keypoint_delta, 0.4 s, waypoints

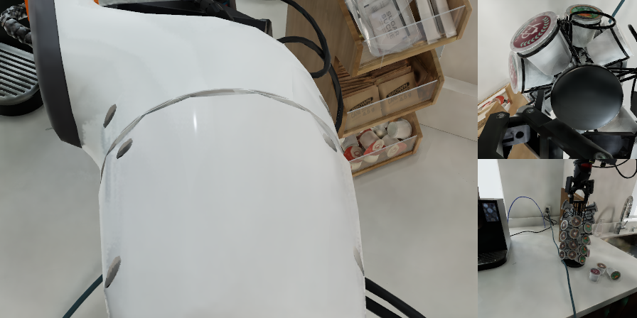R -34 573 500, 1 100 -2, -98 1 19, 88. Camera 898, 1 82 57, 100 -1 0

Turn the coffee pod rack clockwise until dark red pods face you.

R503501495500501503500500505
